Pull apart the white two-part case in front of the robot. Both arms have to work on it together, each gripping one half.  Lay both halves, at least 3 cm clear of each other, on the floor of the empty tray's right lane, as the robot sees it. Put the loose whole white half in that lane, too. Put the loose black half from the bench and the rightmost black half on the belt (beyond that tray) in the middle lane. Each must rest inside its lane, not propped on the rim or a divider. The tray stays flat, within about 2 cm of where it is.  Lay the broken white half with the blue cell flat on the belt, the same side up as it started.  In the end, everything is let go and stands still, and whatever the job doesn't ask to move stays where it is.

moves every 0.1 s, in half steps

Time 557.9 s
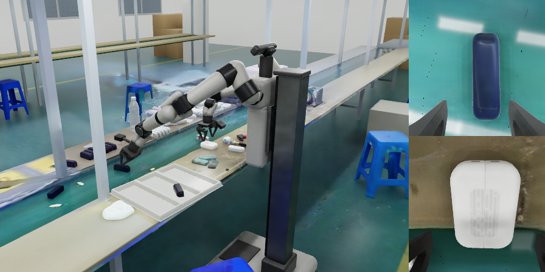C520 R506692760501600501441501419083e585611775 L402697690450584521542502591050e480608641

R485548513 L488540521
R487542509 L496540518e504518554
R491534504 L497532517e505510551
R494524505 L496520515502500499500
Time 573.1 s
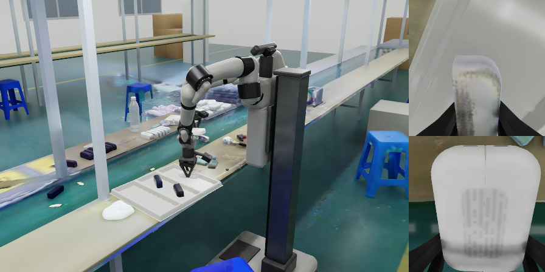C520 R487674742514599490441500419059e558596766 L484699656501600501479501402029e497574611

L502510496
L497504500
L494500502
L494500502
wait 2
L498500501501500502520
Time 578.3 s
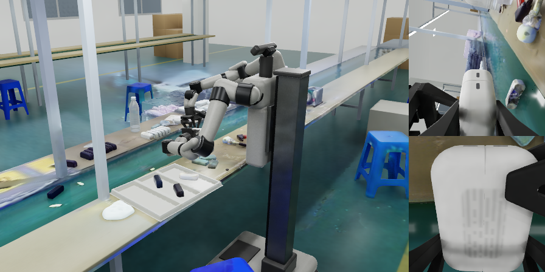C520 R487674742514599490441500419059e558596766 L495671732559500581514598489027e500649628

L497498500500500500474e507508500
L498498501500498500474
hold
hold
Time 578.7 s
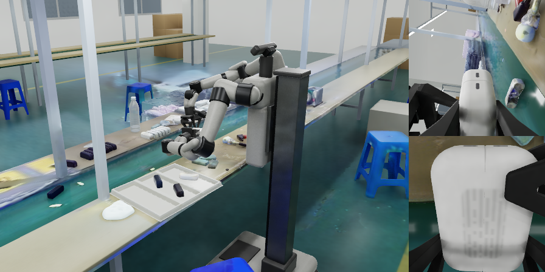C520 R487674742514599491441500419059e558596766 L495671732559501581513598489027e500649628

hold
hold
R502500499499500498521
R502500499499500498521
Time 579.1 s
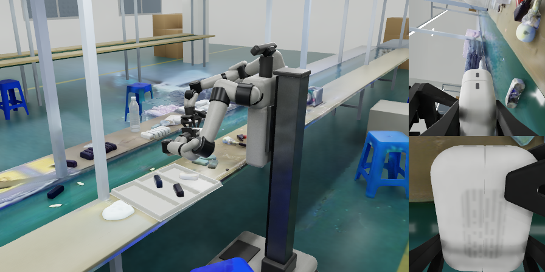C520 R487674741514599490441500419068e558596766 L495671732558501581514598489027e500649628

R500502500499500498519
R502502503
R502502503
hold
hold
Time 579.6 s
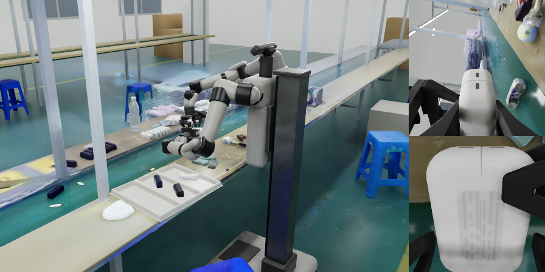C520 R487674741514598490442500419079e558596766 L495670732558500581514598489027e500649628

R502496503487504509500
R501490504474506519500
R504488509468508523500
R507494507468506523500
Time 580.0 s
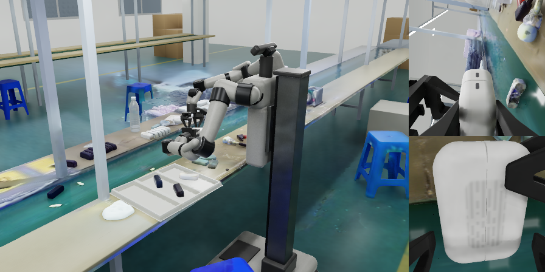C520 R486672742501596473440479423079e564597770 L495670732558500581514598489027e500649628

R510494500468506523500
R510496500469508522500
R512496499468506523500
R512498499468506523500
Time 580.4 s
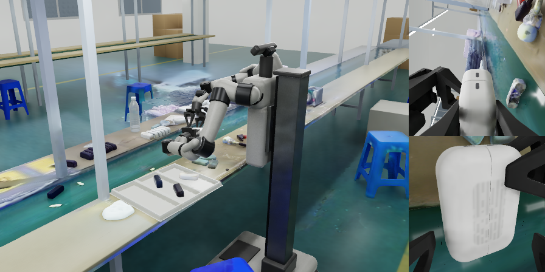C520 R487670743484586452442452434079e573602773 L495670732558500581514598489027e500649628

R515500497469506522500
R516500495468506521500
R518500494466506522500
R518504494468506523500
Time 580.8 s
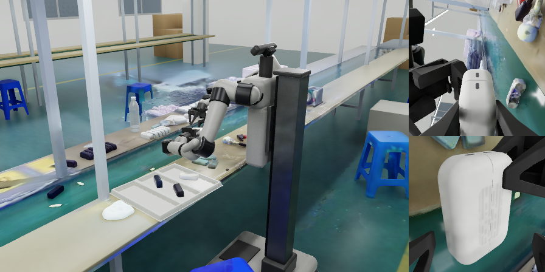C520 R489669743468570436449430450079e581609775 L495670732558500581514598489027e500649628

R520506490468506523500
R517506490466506522500
R513506491479502512500
R511506487482502513500
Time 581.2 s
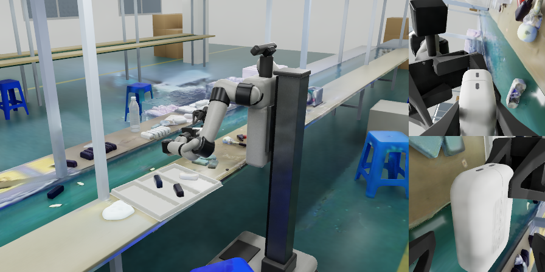C520 R491670742457552426457417466079e586618775 L495670732558500581514598489027e500649628

R506498488478504518500
R507500490479504515500
R513508488481502511500e517548485
R509502486481502514500e515552484
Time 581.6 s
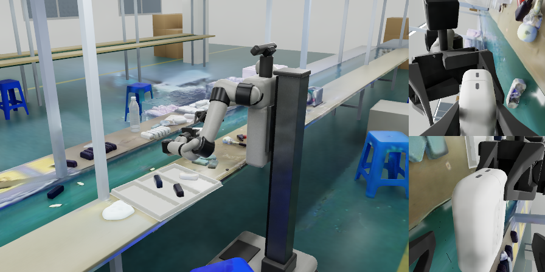C520 R493670743450538422464409479079e590625773 L495670732558500581514598489027e500649628

R507502485477504516500
R504502482484500512500
R504502482485500511500
R502496489483502515500
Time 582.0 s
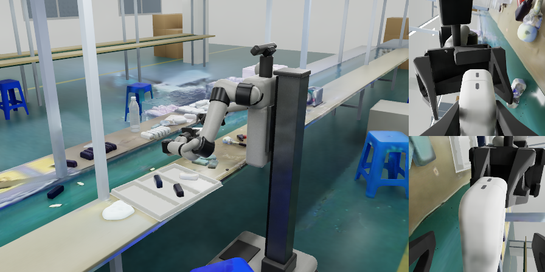C520 R494671741446524419472405490079e591633770 L495670732558500581514598489027e500649628

R503496490482504516500
R505504484484500509500
R504502485483500510500
R500498490482504516500e501560460
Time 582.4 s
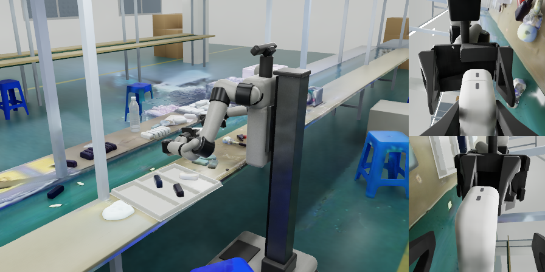C520 R494670739443510418480402501079e592640765 L495670732558500581514598489027e500649628

R503504493481506514500e504568450
R509512481481502508500
R502506482491500504500
hold
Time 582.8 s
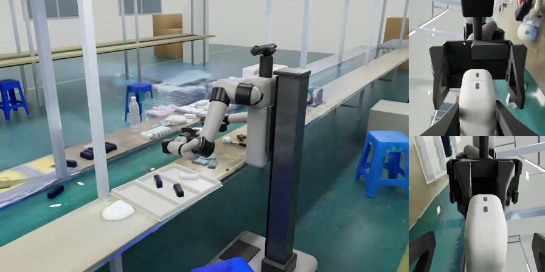C520 R495671737442500418485402511079e592649759 L495670732558500581514598489027e500649628

R498498504
R498498504
R498498504
R498498501
R500498503500500503460
R504498505498500501460
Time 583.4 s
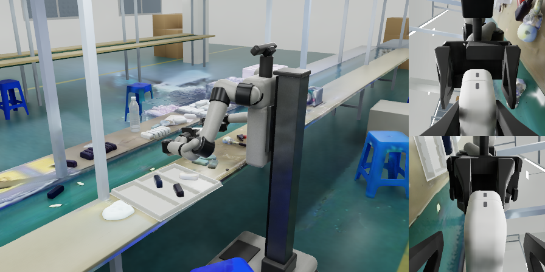C520 R495671738441500419486401510055e592649759 L495670732558500581514598489027e501650628

R502498503500500500460
R503500500500500500460e500508493 Le505508504
R502500499498500501471e499508491 Le505508504
R502500499497500500473
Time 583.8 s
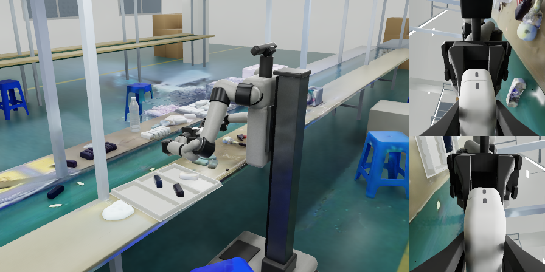C520 R495671739441501419486401509027e592649759 L495670733558501581514598489027e501650628

R502498496497498500473
R502498499498498501473
hold
hold
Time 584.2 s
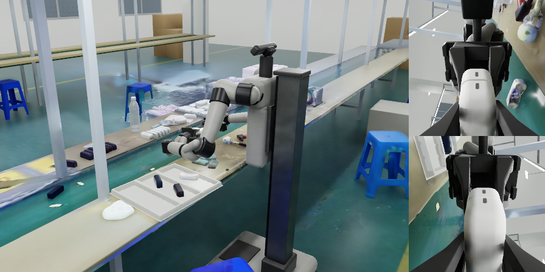C520 R495671738441500419486401510027e592649759 L495670733558500581514598490027e501650628

R504500502 L496500495
R506500508 L493500493
R507500510 L491502491
R507502513 L489500491
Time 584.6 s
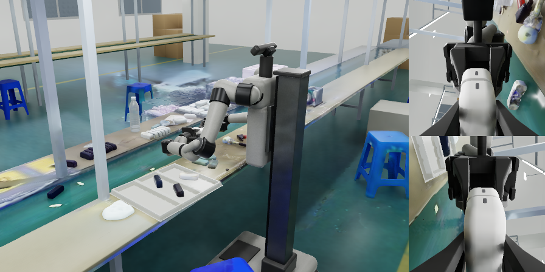C520 R496671738442498418487402511027e592649758 L496670732559500581514598490027e501650628

R508502514e504508492 L487502489
R508502514e504510492 L486504488e506504498
R506506508 L492504489e506508501
R506506501 L497502492
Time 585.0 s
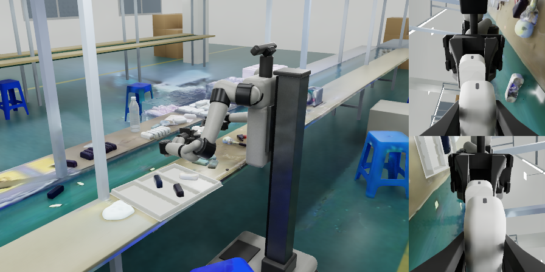C520 R497670741442499419487401510027e592650758 L493671729558501582513599489027e502651627

R505506506 L499498496
R506506508 L496498495
R507506510 L495498494
R506504508 L494498492
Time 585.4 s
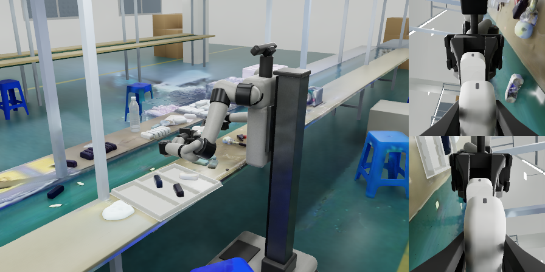C520 R498670742442499418487401511027e592650758 L492670729558501581513599489027e502651627

R506504508 L494500492
R505504506 L495500494
R504506505 L499500496
R501506502
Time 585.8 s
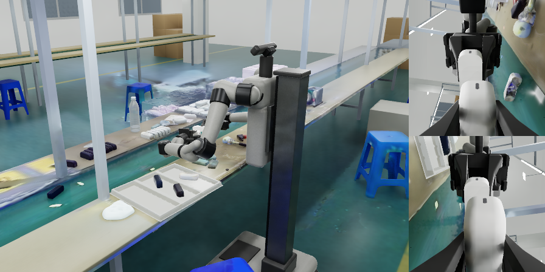C520 R498670743442498418487401511027e592650758 L492671728558502581513598489027e502650627

R501506502
R501506502
R502506503
R501504502
hold
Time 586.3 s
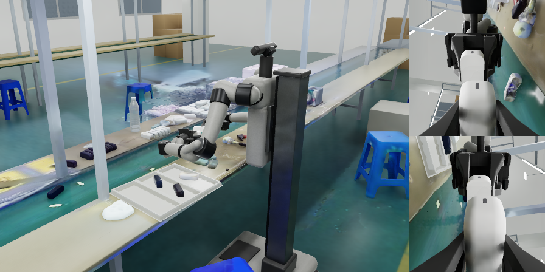C520 R498670743442499419487401511027e593650758 L492671728558501581513598489027e502650625

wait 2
R495504489508498497490 L502502486494500505490
R491506477514496495490 L505506469486498508490
R483508456527492493490 L511514443473496514490
R473498446535488494490 L518522423464496519490
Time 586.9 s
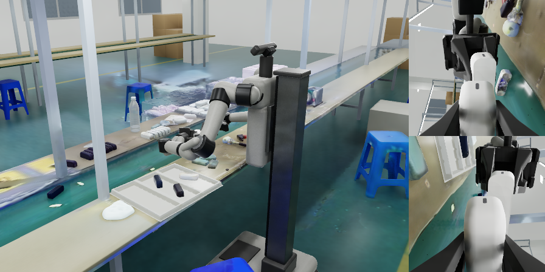C520 R497674736446512417481402498027e593648760 L492670720556513582507598479027e500642615

R466498429546482492490 L523532392449496525490
R462504417555480487490 L522534373439494532490
R458502404561478488490 L524536359433494534490
R454500405561478488490 L530538350431494535490e459198495
